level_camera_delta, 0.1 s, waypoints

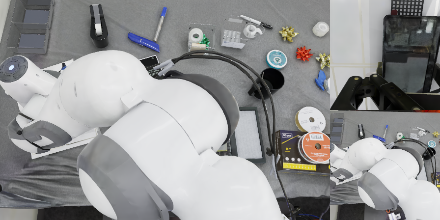R -286 877 284, 1 100 0, 28 0 -96, 76. Camera 899, 6 93 35, 100 -7 0

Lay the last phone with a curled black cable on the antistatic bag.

R501500497500501500460
